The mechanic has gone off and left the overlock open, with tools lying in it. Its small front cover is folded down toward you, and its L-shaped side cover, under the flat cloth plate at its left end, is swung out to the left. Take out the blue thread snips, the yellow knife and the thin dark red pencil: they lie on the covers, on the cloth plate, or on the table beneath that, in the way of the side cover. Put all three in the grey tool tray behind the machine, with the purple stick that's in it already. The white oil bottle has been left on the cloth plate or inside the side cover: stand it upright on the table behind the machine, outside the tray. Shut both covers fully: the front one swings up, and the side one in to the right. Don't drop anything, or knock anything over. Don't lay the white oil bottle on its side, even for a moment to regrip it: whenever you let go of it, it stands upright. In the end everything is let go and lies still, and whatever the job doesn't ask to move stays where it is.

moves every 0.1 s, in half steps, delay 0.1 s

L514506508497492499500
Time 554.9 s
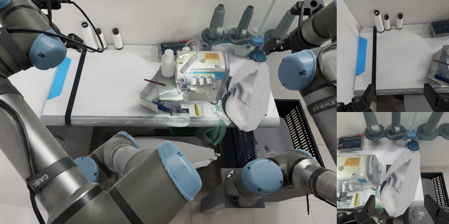C560 R602627389501588547600499499087 L418626388500589546600501498088

L530512515492484498500
L562524530484468496500
L583532541478458494500
L607540555474446495493
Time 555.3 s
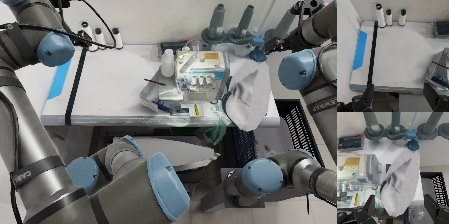C560 R602627389501588547600499499087 L425629391496592540599499511088

L615544560471442494493
L623546562471438490492
L623546562472438484500
L624546559474438480500
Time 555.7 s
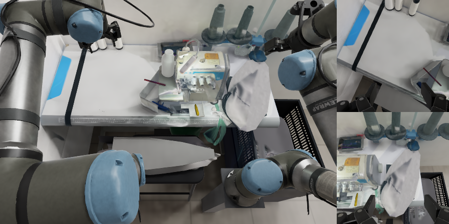C560 R602627389501588547600499499087 L447637402490598520588500547080

L625546561476438479500
L625546561478438478500
L626548562478438478500
L626546562482440474500
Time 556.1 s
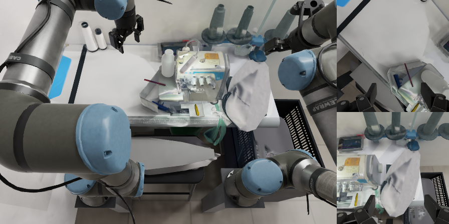C560 R602627389501588547600499499087 L469646413499600502563499578080

L627546564485440472500
L617542558490444471500
L607540555489446474500
L579528539493460481500
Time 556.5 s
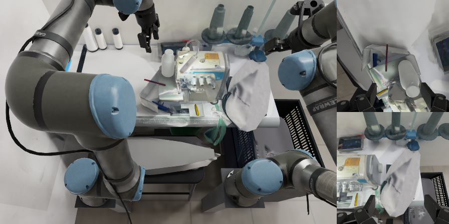C560 R602627389501588547600499499087 L491654424517598496530499596080

L558520531495472487500
L527508514499488494500
L513506506
hold
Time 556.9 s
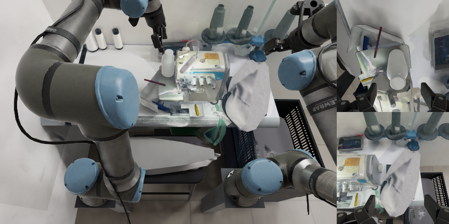C560 R602627389501588547600499499087 L501657429526597496513500599080

hold
hold
L504512500
L509526499
L515552498
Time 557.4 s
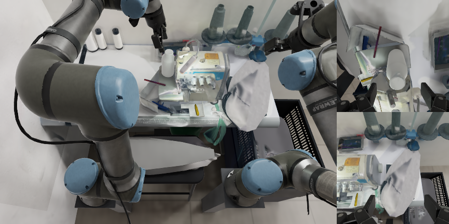C560 R602627389501588547600499499087 L501658429526597497513500599080

L520570498
L521572497
L520564498
L512550497
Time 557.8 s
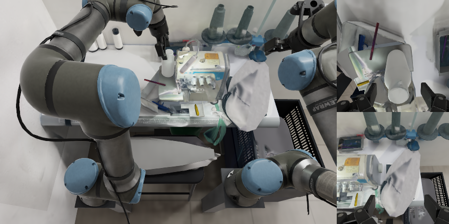C560 R602627389501588547600499499087 L505669429526597497513500599080

L511542498
L506522499500500500460
L503512501500500500460
L500502500500500500460
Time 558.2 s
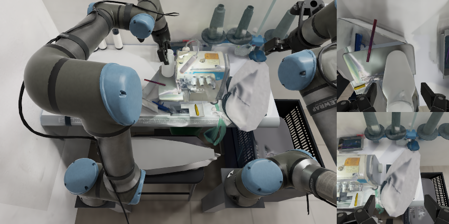C560 R602627389501588547600499499087 L506676428526597497513500599072

L498502501500500500460
L497502499500500500460
L497502499500500500460
L497502499500500500460
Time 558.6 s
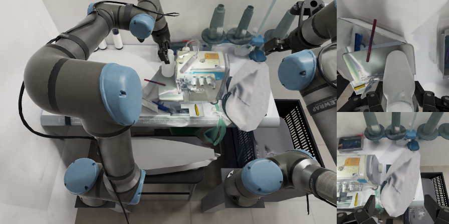C560 R602627389501588547600499499087 L506676428526597497513500599058

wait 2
L489490504
L477478509
L467470531498512501490
L466468548500524500490
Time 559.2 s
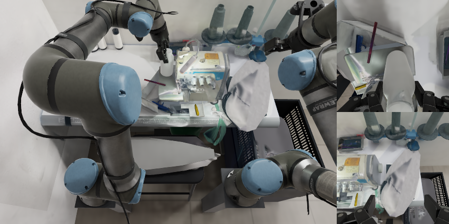C560 R602627389501588547600499499087 L504674429526597496514500599058

L471476585500548500490
L477486602500564500490
L506496620500578500490
L530506613500578500490
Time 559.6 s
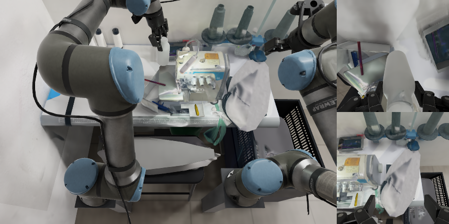C560 R602627389501588547600499499087 L500670444523597488544500590058

L568520590500574500490
L585528568500570500490
L609542530500564500490
L619548508500560500490
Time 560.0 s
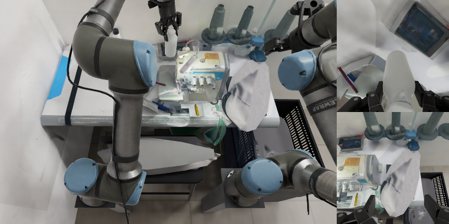C560 R602627389501588547600499499087 L512673460516597479580500560058

L618554490500552500490
L610552493500550500490
L573564494500532500490
L544576495500518500490
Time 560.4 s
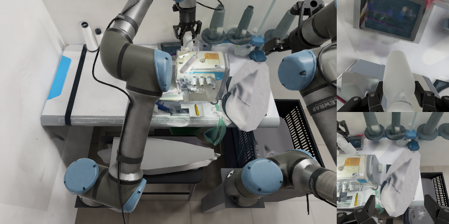C560 R602627389501588547600499499087 L532682459508597475595500531058

L511572496
L505554497
L501530497
L499512498
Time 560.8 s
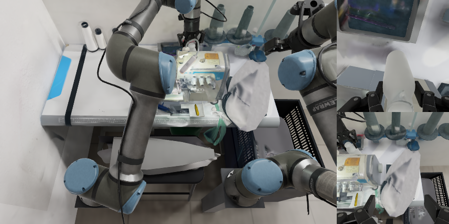C560 R602627389501588547600499499087 L535694458507596475597500526058

hold
hold
hold
hold
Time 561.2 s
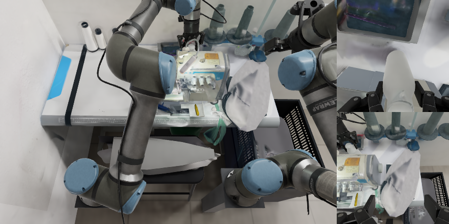C560 R602627389501588547600499499087 L535695458507596475597500526058

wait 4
L501516502
L501532502
L500538500
L499538498
L499524498
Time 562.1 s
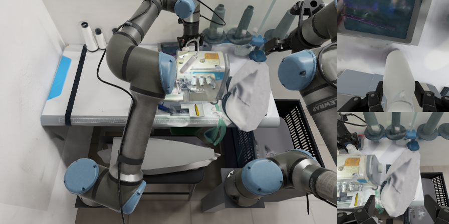C560 R602627389501588547600499499087 L535698458507597475597499526058

L500514500
L500508500498500501522
L500506500498500501522
L500506500500500500522
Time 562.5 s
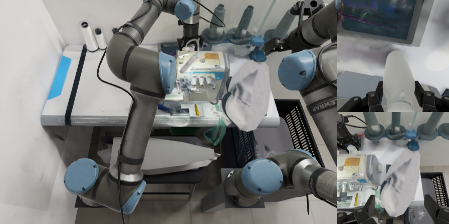C560 R602627389501588547600499499087 L535700458507597475597500526060

L500504500500500500517
L499504498500500500505
L500498500
hold
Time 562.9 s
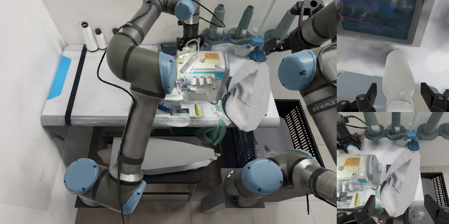C560 R602627389501588547600499499087 L535701458507597475597500526080

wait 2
L499482505
L498464508
L494432517
L490416522
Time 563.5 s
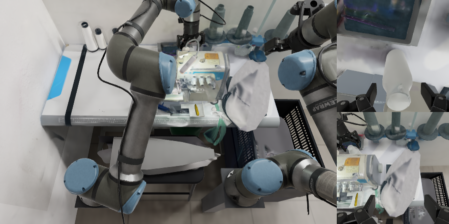C560 R602627389501588547600499499087 L535696459507597475597500526080

L465422512501480502485
L440446494502462503485
L411470472505440504464
L400474465507432503477
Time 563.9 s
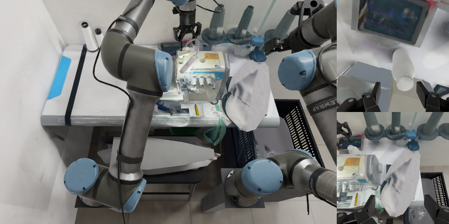C560 R602627389501588547600499499087 L528684460509597477592501540066

L395488449507428503461
L399490444507432503476
L403502420505450504482
L405508403504466502500
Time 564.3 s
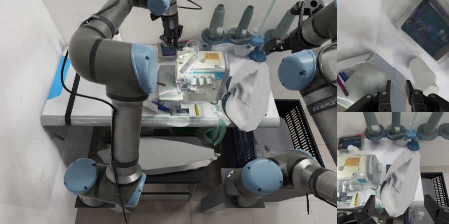C560 R602627389501588547600499499087 L510682451515598486567500575028

L409514387501476502500
L413516382501476502500
L426518384501472502500
L435518387502468503500
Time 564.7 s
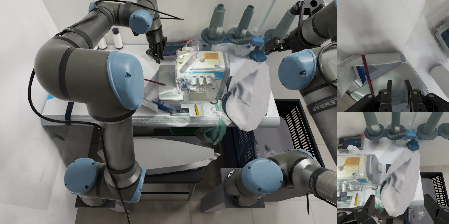C560 R602627389501588547600499499087 L494685430516598490552500585026

L457514416502476503500
L470512439501486502500
L488506472
L493504488
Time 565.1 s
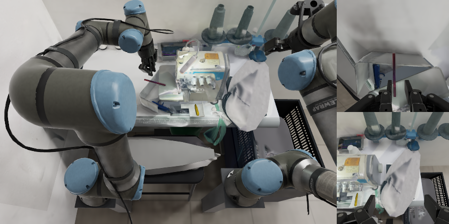C560 R602627389501588547600499499087 L486687416515599493541500591026

hold
hold
L500514500
L502526499
L504548495
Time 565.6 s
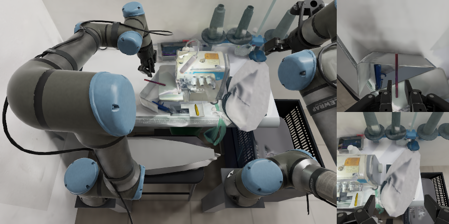C560 R602627389501588547600499499087 L486689415515599493540500592026

L507558496
L509556495
L507544496
L504532495
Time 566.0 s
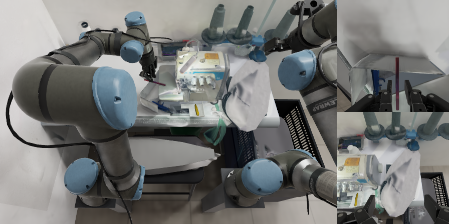C560 R602627389501588547600499499087 L487698415515599493540500592026

L505526497
L503514498499500498493
L502508499499500498493
L499502498499500498475
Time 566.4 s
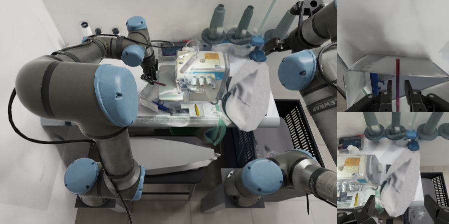C560 R602627389501588547600499499087 L488701414516599493540500592023

L499502498500500500480
L499502498500500500481
L499502498500500500495
hold
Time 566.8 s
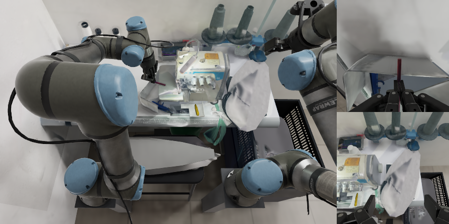C560 R602627389501588547600499499087 L488701414516598493540499592005

hold
L494482501
L490464503
L489442521500492504496
L491436536502482508496
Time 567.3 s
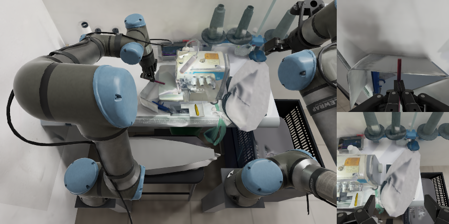C560 R602627389501588547600499499087 L487698415516598493540500592005

L499450575505462516496
L506468604505450520496
L520488635504448523496
L527492642502454520496
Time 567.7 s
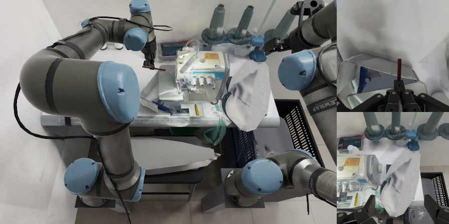C560 R602627389501588547600499499087 L487689429507600498517500599005

L549512641502472511496
L565528631500488504496
L580544622
L585548619
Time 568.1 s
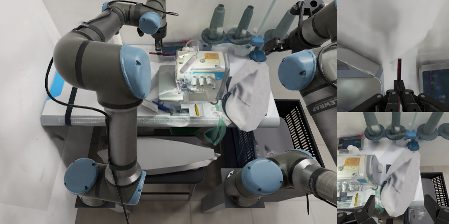C560 R602627389501588547600499499087 L496692454500600500501500600005

L584550617
L581550617
L566546598
L553544578
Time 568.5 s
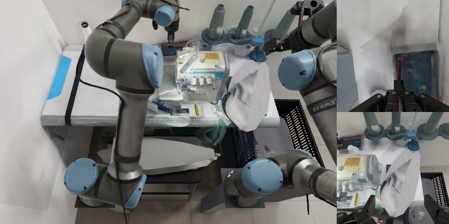C560 R602627389501588547600499499087 L511700476500600500501500600005

L529546541
L514550520
L503532501
L502516499
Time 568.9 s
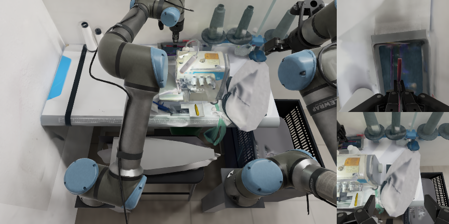C560 R602627389501588547600499499087 L516708484500600500501500600005

L501504497
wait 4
L500512500
L500524500
L500536500
L501540497498498501495
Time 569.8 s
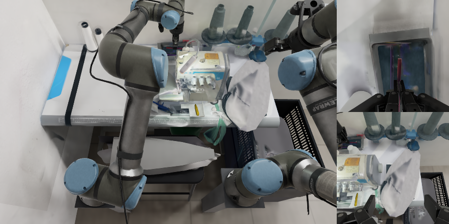C560 R602627389501588547600499499087 L516712484500600500501500600005

L501534497
L500528500
L500516500
L500508500
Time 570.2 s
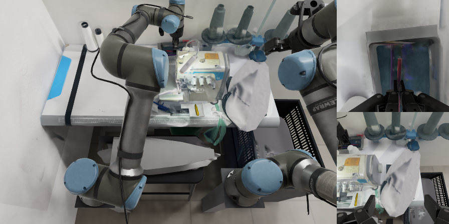C560 R602627389501588547600499499087 L516717484500600500500500600005

L499502498500500500514
L498502501500500500511
L498502501500500500511
hold
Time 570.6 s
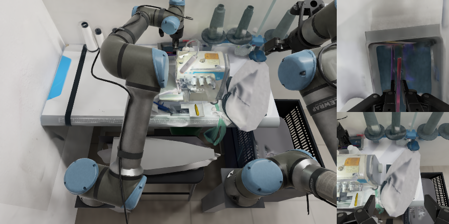C560 R602627389501588547600499499087 L516718483500600499500501600015

hold
hold
hold
L500482500
L500464500
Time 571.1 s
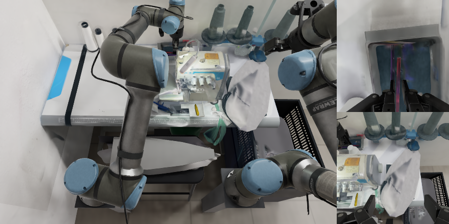C560 R602627389501588547600499499087 L516718484500600499500501600016

L495438491500502500500
L489420486503504501500
L469424451502512503500
L451438422501518506500
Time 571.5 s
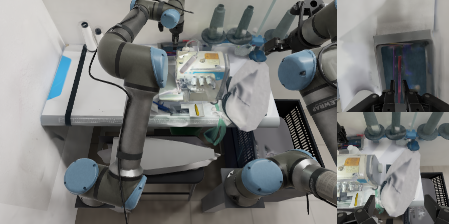C560 R602627389501588547600499499087 L515707481499600500502500600016

L435442395501524509505
L432438389503524510505
L427438383503526510508
L427440383502526508500
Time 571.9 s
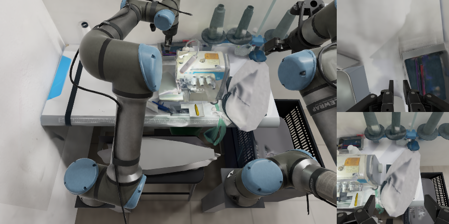C560 R602627389501588547600499499087 L503697463494600501516500599021

L432446378501530509505
L437452372502532511500
L446462367509548515500
L451468364516562519500
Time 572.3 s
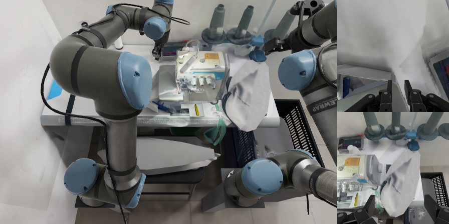C560 R602627389501588547600499499087 L491688440488599504536501593026

L461480360518572519500
L464486358517572520500
L480494358517576520500
L492498358518578522500
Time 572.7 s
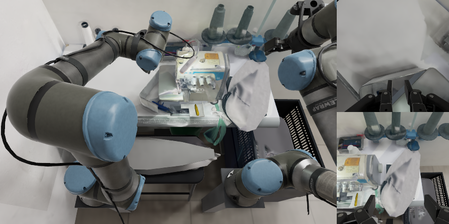C560 R602627389501588547600499499087 L484684415481596521572499569026

L529512366519568516500
L558520375518556510500
L597534398515546505500
L611540413513542506500
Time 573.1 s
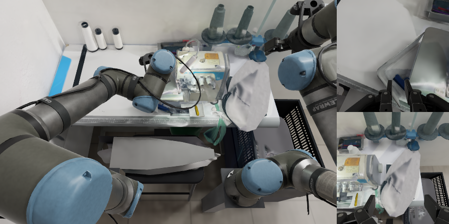C560 R602627389501588547600499499087 L490687391485591539594501534026

L628544437512532504500
L631546447509526504500
L639546468504514502500
L640544481500506500500
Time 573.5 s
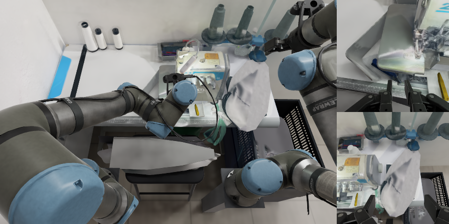C560 R602627389501588547600499499087 L513695379491588548599502514026

L634538494
L623538496
L592528498
L567520499
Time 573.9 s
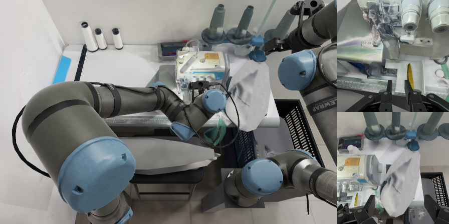C560 R602627389501588547600499499087 L537702378492588547599502513026

L529508499
L513504499
hold
hold
